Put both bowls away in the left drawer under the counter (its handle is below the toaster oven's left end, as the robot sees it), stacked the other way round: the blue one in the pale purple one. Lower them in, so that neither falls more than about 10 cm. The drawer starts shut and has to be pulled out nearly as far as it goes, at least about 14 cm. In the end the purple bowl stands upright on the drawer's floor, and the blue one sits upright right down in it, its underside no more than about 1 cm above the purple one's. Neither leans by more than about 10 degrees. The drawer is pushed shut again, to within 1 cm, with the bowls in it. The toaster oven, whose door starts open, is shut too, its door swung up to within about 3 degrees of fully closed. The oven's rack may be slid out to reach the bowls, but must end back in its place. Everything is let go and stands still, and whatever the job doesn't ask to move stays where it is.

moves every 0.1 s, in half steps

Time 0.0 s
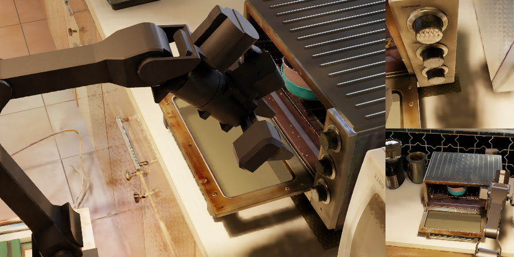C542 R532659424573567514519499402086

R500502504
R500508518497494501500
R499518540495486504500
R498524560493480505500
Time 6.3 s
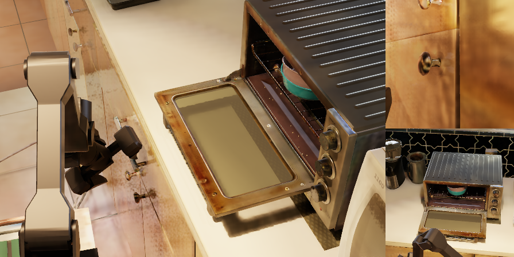C542 R458770515540580545578445529086

R473502491493502505500
R468500488491504504500
R476500490494502503500
R477500492494502503500
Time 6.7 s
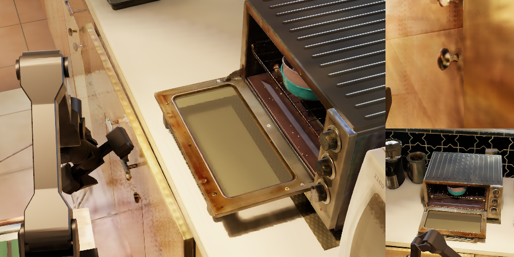C542 R453770513538583541580448530086

R476502490493502505500
R472500490491504504500
R478500491494502503500
R477500492494502503500
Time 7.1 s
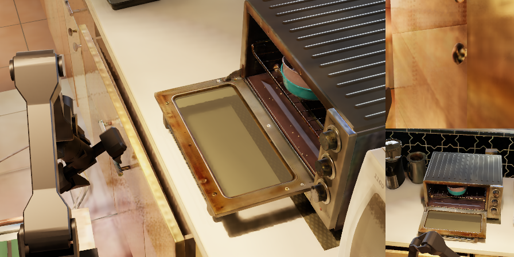C542 R449769512538585536582451530086

R474502489494502503500
R473500488492502503500
R478500491495502502500
R478500491495502502500
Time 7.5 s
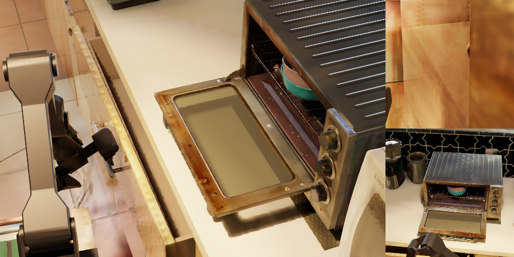C542 R444769510537587532583453531086

R473500491492502503500
R472500490492504503500
R478500491495502502500
R475500491495500502500
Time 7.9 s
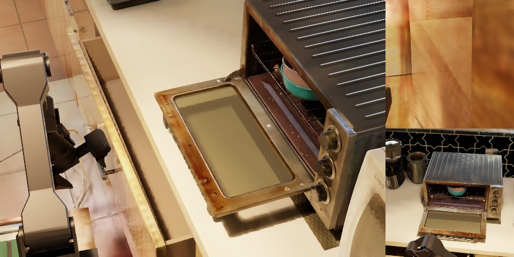C542 R440769508537589527584455531086

R474500489493502501500
R472502490493504501500
R477502492
R478502491495502502500
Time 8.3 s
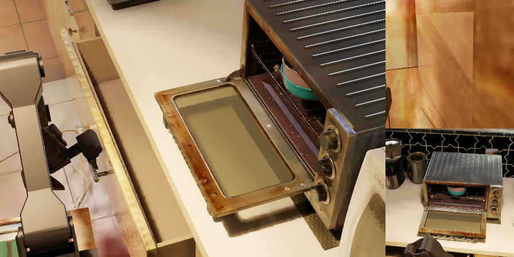C542 R435769507538590523585456531086

R474500489493502501500
R470500489493502501500
R478502491
R477502492496502500500
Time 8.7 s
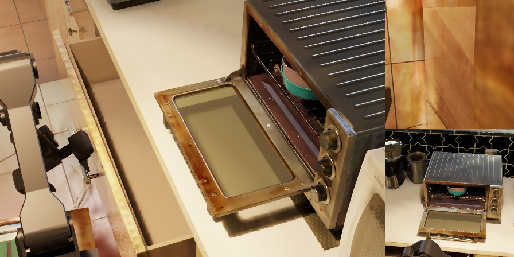C542 R431768505538590520585457531086

R474502489492504498500
R470500489492504498500
R478502491
R478502491496502500500
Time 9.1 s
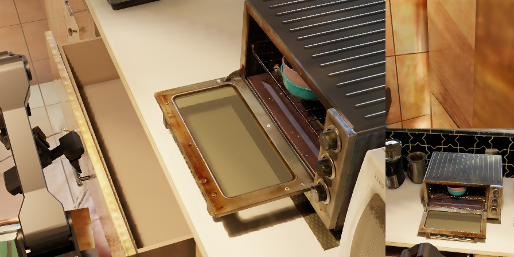C542 R426769504540591515585458531086

R474502489494502499500
R472500490494504499500
R480500492
R481502492496500500500
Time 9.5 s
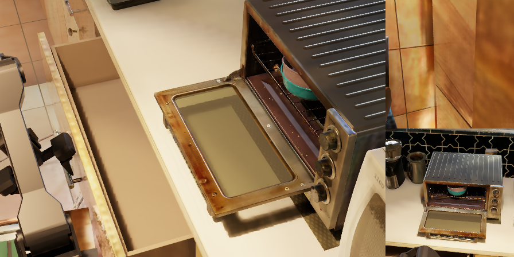C542 R422769502541591512585458531086

R480502492495502497500
R480500492495502497500
R480500492496502498500
R487500495
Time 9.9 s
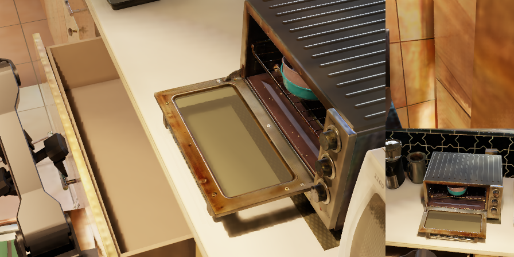C542 R419769501543590509585457531087

R495502497
R504498502
R508492502
R503482499
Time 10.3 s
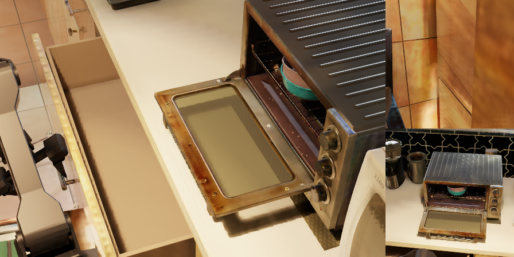C542 R419768500542590508585458531087

R495472497
R491454495502498501500
R489442494505498503500
R492422489511496506500
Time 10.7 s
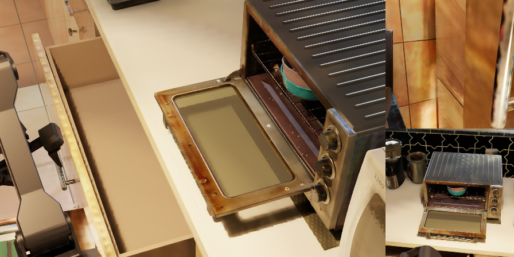C542 R417758500541591511585458532087

R493410487514494507500
R504400484515492506494
R514398482515492506494
R535396480513492505489
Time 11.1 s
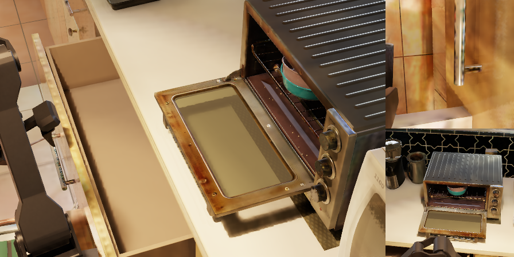C542 R417741497536591521586459531078

R550398479512494504491
R560400475510494503481
R565400475511496501491
R568400474510496498481
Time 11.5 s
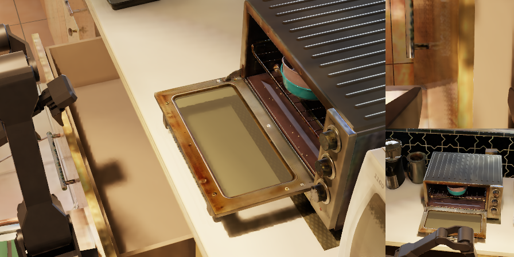C542 R430718492533590530585458531050

R566402474510496498492
R566402474512496499480
R566402474509496500493
R540440485504498500494
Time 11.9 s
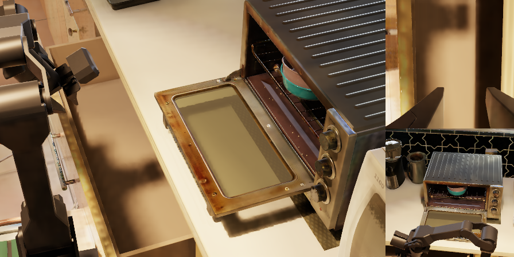C542 R442699488532587537584456531027

R512480495503498499505
hold
hold
hold
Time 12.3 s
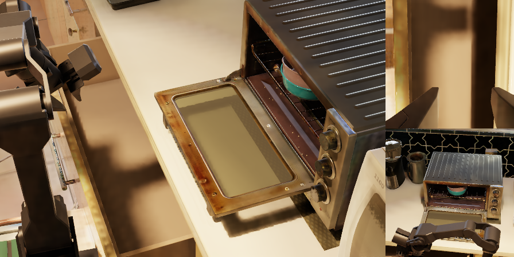C542 R443698487531587538584456532030

hold
R505500503
R521502511502500501500
R543504522507502499500
R566506530510502498500
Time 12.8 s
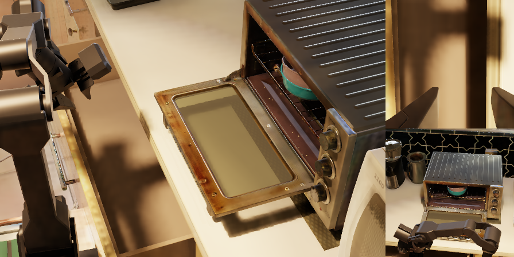C542 R449698490532586540584455529030

R591506534512502495500
R614504533515502490500
R634500525517502484500
R652496512517502480500
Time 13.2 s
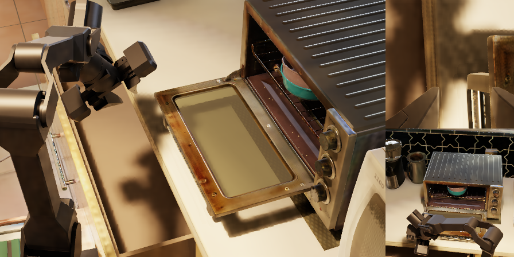C542 R473699496539579548581446523030

R663490495517504475500
R673484476515506467500
R673478455511508461500
R668474434507510456500
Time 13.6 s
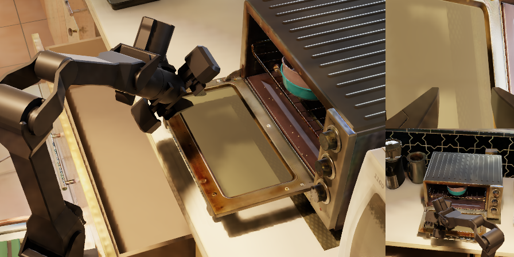C542 R507696489557563552567427514030

R654470418503510456500
R638466405498512456500
R617466401495512457500
R592472406491512461500
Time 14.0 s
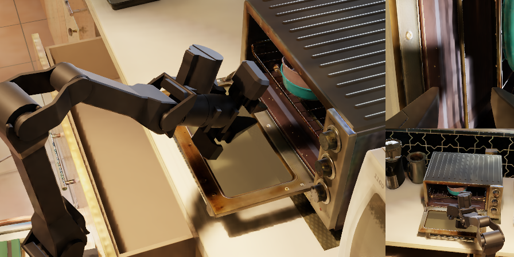C542 R533690471577544546544411511030

R571472415490512468500
R547480436491510477500
R525488461496506487500
R510494485
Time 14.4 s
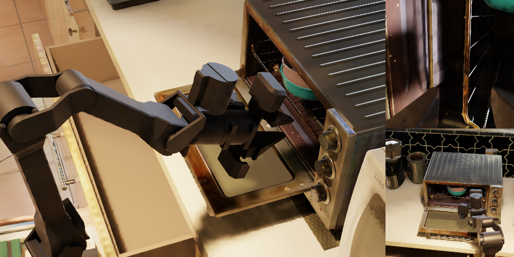C542 R541687460585535540533406513030

R502498496
hold
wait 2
R511502506
R521506511
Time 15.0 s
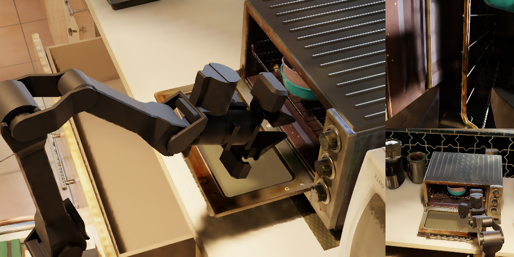C542 R543687460585535540532406513030

R526508516
R522508514
R523506512
R525508513
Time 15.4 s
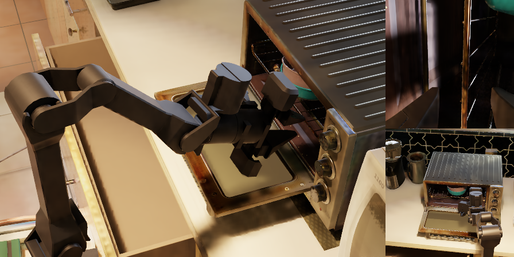C542 R548689463585535540532406513030

R525508513
R525510513
R525510513
R514506507500500500469
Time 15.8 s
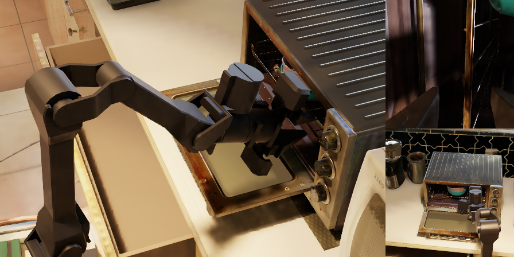C542 R552691465585535540533406512023

R505500503500500500469
R500500500500500500485
hold
hold
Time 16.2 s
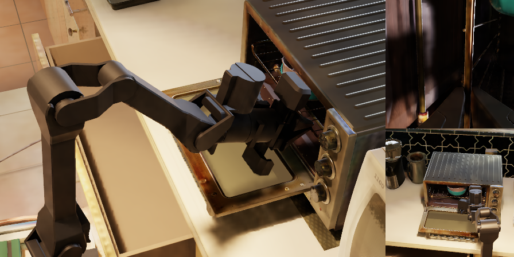C542 R552691466585535540532406513003

hold
R488502496
R477502492
R472502490
R473502491
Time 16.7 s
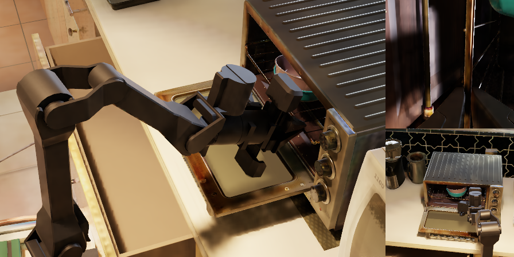C542 R548691464585534541532406512002

R474502489
R473502488
R472504490
R473504491
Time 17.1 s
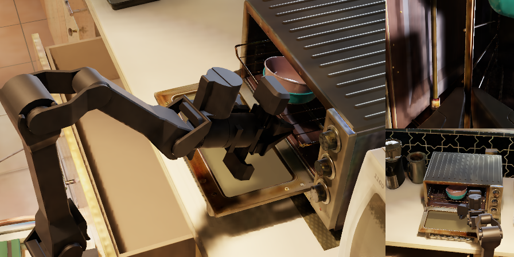C542 R543690462585534541532406512002

R472504490
R473504488
R473504488
R472504490
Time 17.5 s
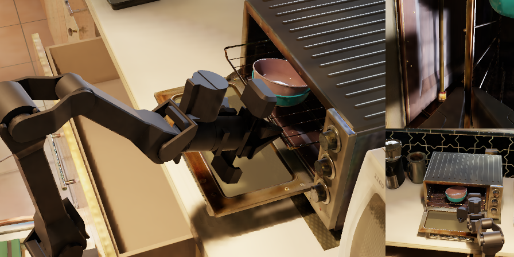C542 R538691460585534541532406512002

R472506490
R472504490
R473504488
R473504488
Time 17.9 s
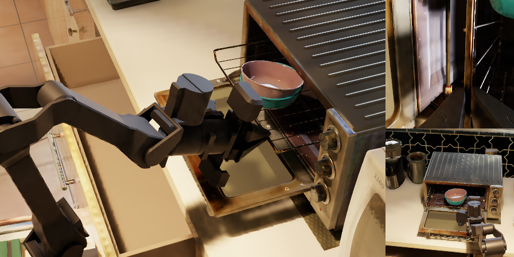C542 R532690458585533541531406512002

R472504490
R472504490
R473506488
R474504489
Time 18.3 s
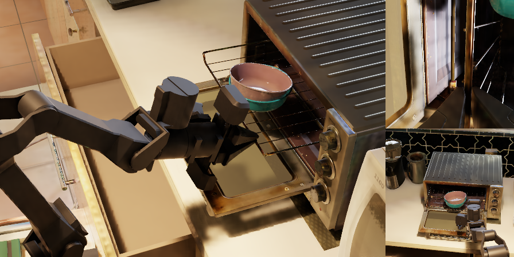C542 R527690456585533541531406512002

R473506488
R471506487
R473504488
R474506489
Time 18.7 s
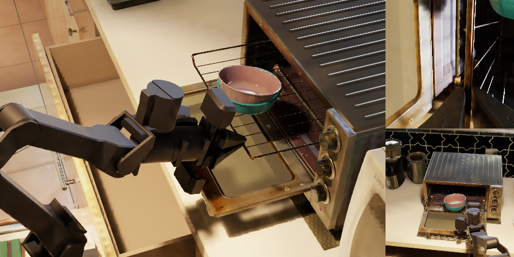C542 R522690454585533541531406512002

R474506489
R471506487
R471504487
R473506488
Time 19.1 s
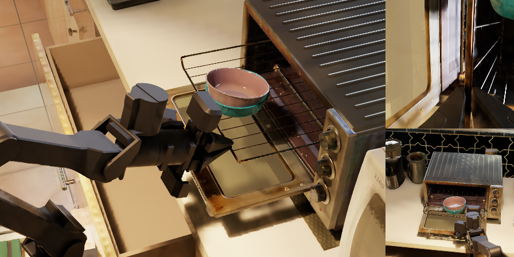C542 R516691452585533541531406512002

R478506491
R481504492
R489502494499500502528
R497504496499500502528
